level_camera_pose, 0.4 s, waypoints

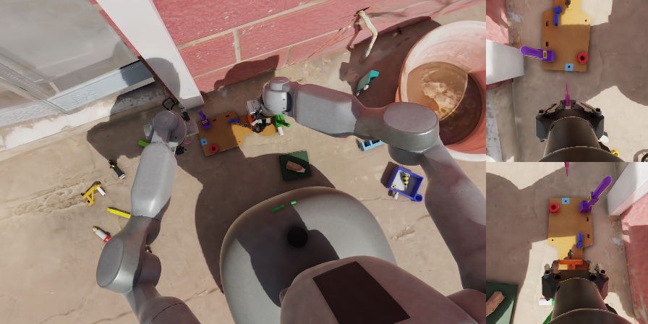R 28 1109 212, -26 96 -8, -30 0 95, 60. L -235 1073 118, -12 99 -4, 36 1 -93, 11. Camera 1142, 0 100 5, 100 0 0
R507777303474596492470500595060 L441768280488599496536501407011

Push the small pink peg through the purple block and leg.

R507777303474596492470500595019 L443772293480589542527546415000
